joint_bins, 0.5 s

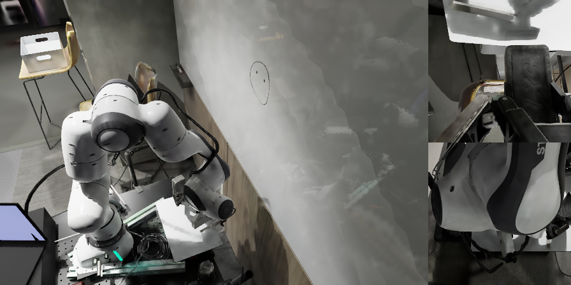R joints -11 12 -1 -150 52 113 -159, 308 110 125, -25 80 -55, -96 -26 6, 45. Camera 153 -658 1107, 28 69 -67, 93 -38 0

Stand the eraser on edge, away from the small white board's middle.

129 134 128 129 130 131 125 13
